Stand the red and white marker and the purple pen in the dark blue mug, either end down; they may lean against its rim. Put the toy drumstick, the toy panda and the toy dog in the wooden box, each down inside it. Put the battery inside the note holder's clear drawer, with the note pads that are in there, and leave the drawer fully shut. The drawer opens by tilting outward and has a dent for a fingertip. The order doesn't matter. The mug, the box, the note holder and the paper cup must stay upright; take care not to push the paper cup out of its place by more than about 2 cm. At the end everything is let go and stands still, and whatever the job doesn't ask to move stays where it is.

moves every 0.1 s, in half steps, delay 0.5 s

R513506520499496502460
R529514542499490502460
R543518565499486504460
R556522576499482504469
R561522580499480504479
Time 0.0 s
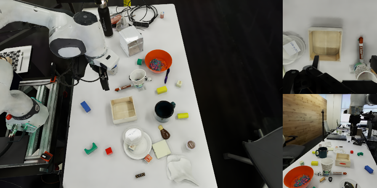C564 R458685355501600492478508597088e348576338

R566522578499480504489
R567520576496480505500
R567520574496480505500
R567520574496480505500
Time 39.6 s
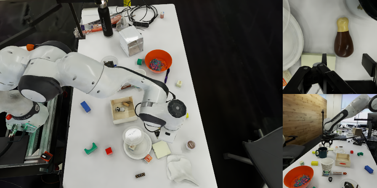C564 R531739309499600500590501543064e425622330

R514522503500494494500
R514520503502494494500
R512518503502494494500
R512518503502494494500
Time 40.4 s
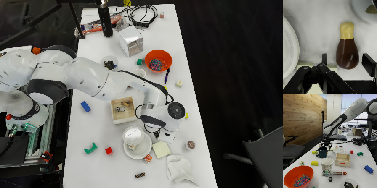C564 R530748310497600499589503545064e427627331

R512504503502496494500
R509502504502496494500
R506502502
hold
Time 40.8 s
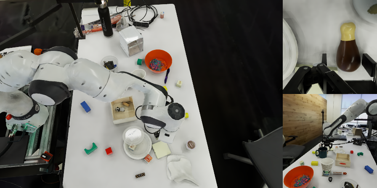C564 R530749310497600499589503545064e428629331

hold
hold
hold
R497500503
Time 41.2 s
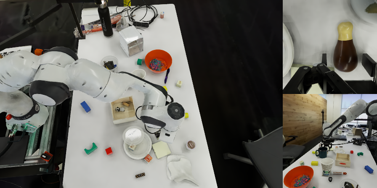C564 R532750310499600499588501547064e428629331

R497500503
R497500503
hold
hold
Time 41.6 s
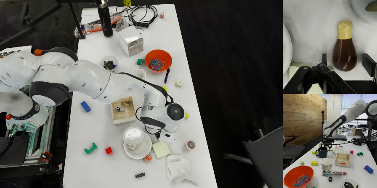C564 R532750310500600500588500547064e428629330

hold
R497498501500500500460
R497498501500500500460
R497496501500500500460
R497496501500500500460
R496498500502500501460
R496498500501500503460
R496498500499500502460
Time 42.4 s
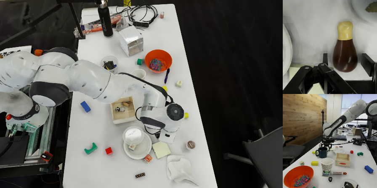C564 R532750310500600500588500547051e428629330

R496498500499500502460
R496498500
R496498500
hold
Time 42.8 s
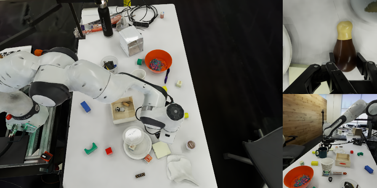C564 R532750310500600500588500547041e428629330

hold
hold
hold
hold
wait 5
